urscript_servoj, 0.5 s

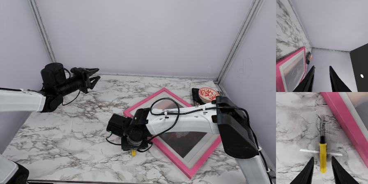R joints 72 128 99 -51 17 63, 193 25 32, 34 6 -94, 13 -99 -1, 42. L joints -18 86 42 39 20 -95, 405 199 247, 77 -63 -6, 12 4 99, 37. Camera -167 24 640, 76 -2 -65, 1 -100 4
servoj([1.2593, 2.2352, 1.7195, -0.8918, 0.2988, 1.0966]) # right
rq_move(139) # right
servoj([-0.3166, 1.4962, 0.7311, 0.6835, 0.3574, -1.6623]) # left
rq_move(153) # left

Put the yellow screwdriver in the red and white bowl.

servoj([1.2561, 2.2815, 1.7236, -0.8694, 0.2912, 1.0757]) # right
rq_move(255) # right
rq_move(150) # left
